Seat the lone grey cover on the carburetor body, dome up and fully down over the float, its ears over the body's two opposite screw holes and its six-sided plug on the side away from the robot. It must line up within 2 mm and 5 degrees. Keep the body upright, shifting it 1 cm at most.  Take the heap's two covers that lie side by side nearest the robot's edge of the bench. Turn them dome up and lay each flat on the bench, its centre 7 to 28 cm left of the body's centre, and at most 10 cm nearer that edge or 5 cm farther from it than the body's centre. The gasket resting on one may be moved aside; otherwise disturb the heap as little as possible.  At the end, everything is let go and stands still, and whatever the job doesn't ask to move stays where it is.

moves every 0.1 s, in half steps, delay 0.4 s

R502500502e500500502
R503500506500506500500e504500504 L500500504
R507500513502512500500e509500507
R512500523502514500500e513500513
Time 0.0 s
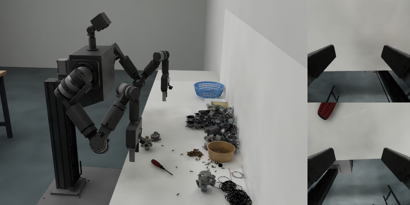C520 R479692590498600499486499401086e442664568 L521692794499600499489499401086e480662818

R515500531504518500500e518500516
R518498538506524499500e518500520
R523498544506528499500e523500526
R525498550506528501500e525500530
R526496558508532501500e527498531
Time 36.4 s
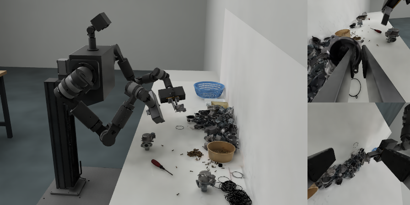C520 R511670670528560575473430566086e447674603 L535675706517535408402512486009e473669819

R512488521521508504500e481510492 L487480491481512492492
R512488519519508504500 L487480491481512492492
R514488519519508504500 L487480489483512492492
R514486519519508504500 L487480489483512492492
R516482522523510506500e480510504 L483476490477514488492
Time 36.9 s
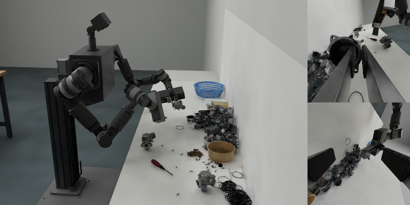C520 R515666676531546583481417553086e443677605 L532670704510517402402521494009e471671817

R521478528529512505500e476510502 L481470488472516487492
R521476530531512505500 L481468488472518487492
R521476530529512507500 L481468488474518485492
R521474530529512507500 L480468486472518487492
R521472528529512507500e480506504 L480468486472518487492
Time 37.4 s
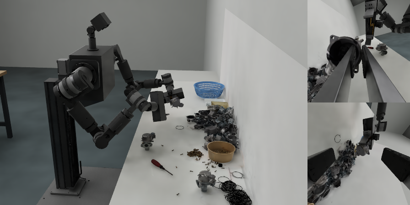C520 R520662681538530588489408536086e438680608 L528666702498498400405530501009e470673809

R521472530529512507500e483504494 L481466488472518485492
R519472530529510505500 L481466488472518485492
R512482515516506502500 L489478493485510492492
R501496506 L498490498
hold
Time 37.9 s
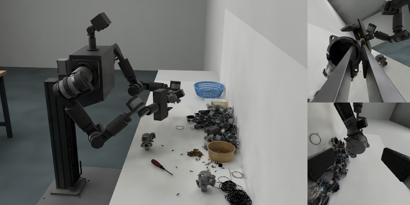C520 R526655689547508588497401510086e431682613 L523658698479475405411545508009e477669797

hold
hold
R500502502500500502482
R501500506500500504482
R501500506500500504494e511498471
R501500506500500504500e512498461
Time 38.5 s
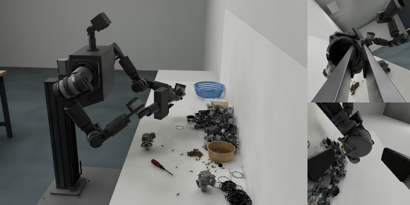C520 R528652692550500587500400500086e429682615 L521654697472467410414550509009e483662790

R501504506498500504500
R501502506
R501500506500500504500e510496479
R500500504e513496470
R500502504498500502500
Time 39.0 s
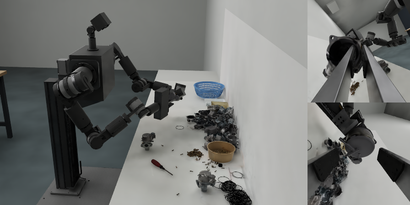C520 R528653693550502586504400500071e431682611 L521654697472467410414550509009e483662790

R500500504500500504500
R501500506500498504500
R501500506e510494483
R501500506500500504500e510496481
R500502504
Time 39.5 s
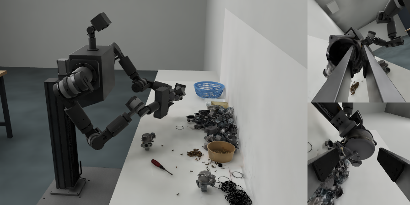C520 R528653694550503586507400500070e433681608 L521654697472467410414550509009e483662790

R500500504500500502500
R500500502500500502460
R500500500500500502460
R500500500500500502460
R500500502500500500460
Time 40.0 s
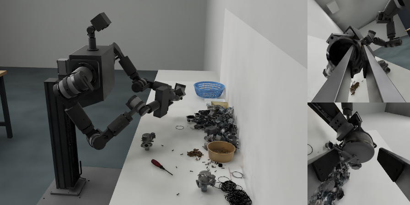C520 R528652696550504587509400499070e434681606 L521654697472467410414550509009e483662790

R500500500500500500460
hold
hold
hold
hold
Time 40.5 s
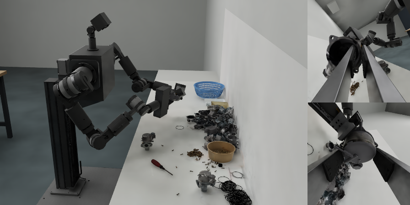C520 R528653695550505587510401499054e435680606 L521654697472467410414550509009e483662790

L500500500500500500514
L500500500500500500507
hold
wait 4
R500500496 L501502512
R499500490 L502500522
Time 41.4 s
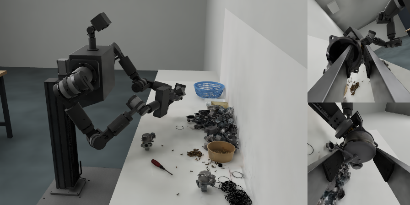C520 R528653695550505587510401499054e434681606 L521654697472467410414550509017e483662791

R499504490 L503500526
R499508492 L503502526
R498516498492496497490 L505504526508498503500
R496522502483492494490e523488469 L507504525519494506500
R492522503479492492490e525486469 L509508525521492506504
R490524503479492492490 L510510523521492506505
R490524503481490492490 L510512523521492506500
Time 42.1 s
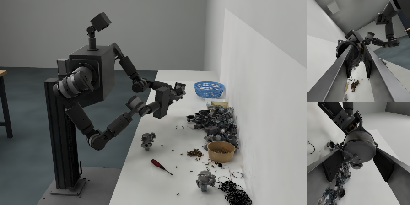C520 R528654694549505587510400501054e435680604 L521654703472468409414550509017e482663795

R488522505481490494490 L512514523519492504500
R486520505479492494490 L514514521519492504500
R486520503479490492490 L514512521521492506500e499494544
R488520503481490492490 L514514521521492506500e501490544
R486520505481492492490 L514514521521492504500
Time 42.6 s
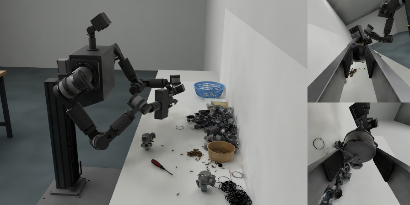C520 R526660695542518589502402519054e440677598 L524656709480484403410542512021e477668806

R486520505479492492490 L514514519521492504500
R486520505479490494490 L516516518521492506500
R486518505481490494490 L516516518519492506500
R486518505481490492490 L516514518519492504500
R485520506479490492490 L516516518521492504500
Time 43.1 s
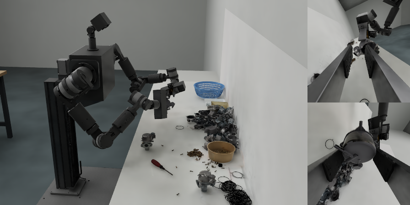C520 R522666697536532587493407537054e445674596 L528659715487502401407535513021e476667816

R486518505481492492490 L516516516521492504500
R486518505481492492490 L516516516521492506500
R485518506479490492490 L518516518521492506500
R485518506481490492490 L518514516521494504500
R486518505481492494490e514490515 L516514516519494504500
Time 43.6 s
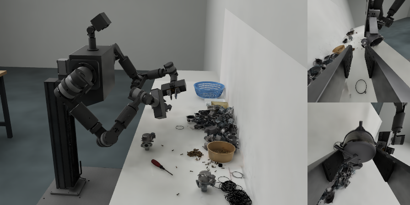C520 R518671698531546583483417553054e451670596 L532664719494521402405527512021e477662824

R486518505479492494490 L516516516519492504500
R486518505481490492490 L518518516521492504500
R486518505481490492490 L518516516521492504500
R485518506479490492490 L516516516521492506500
R485518506481490492490 L516516514521492506500
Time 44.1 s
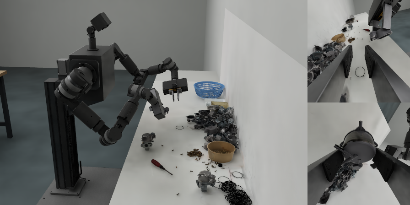C520 R514676699528559575473429566054e455666597 L536669724499539408402520510021e481656828

R485518506481490494490 L518516514521492504500
R486518505479492492490 L518516516521494504500
R486518505479492492490 L516518516519494504500
R486518505481490494490 L516518514519492504500e516486484
R486518505481490492490 L516518514521492506500
